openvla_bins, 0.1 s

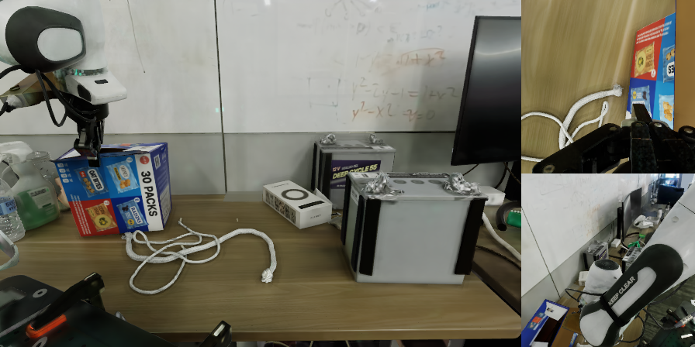R -370 -27 624, -21 80 56, -20 -59 78, 0. Camera 424, -2 -94 -33

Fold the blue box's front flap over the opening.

127 125 131 128 128 128 1
